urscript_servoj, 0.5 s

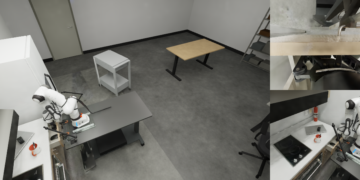R joints -23 42 -13 -147 -49 191 13, 323 -161 -136, 0 1 -100, -4 100 1, 73. Camera -183 1389 1584, -33 -68 -65, -90 44 0
servoj([-0.4067, 0.7328, -0.2198, -2.5581, -0.8514, 3.3419, 0.2332])
rq_move(28)

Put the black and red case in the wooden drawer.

servoj([-0.3941, 0.7494, -0.2284, -2.5472, -0.8530, 3.3496, 0.2487])
rq_move(154)
